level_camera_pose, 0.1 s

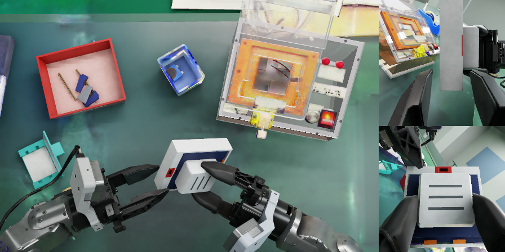R 26 669 26, -89 -2 45, 31 -75 59, 50. L -37 683 24, 93 2 38, 34 -49 -80, 37. Camera 859, 1 99 15, 100 -1 0
R507667256411498545531425559050 L491671256593502538534451420037

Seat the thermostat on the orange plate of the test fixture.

R507667256411498545531425559007 L491670256593502538534451420000
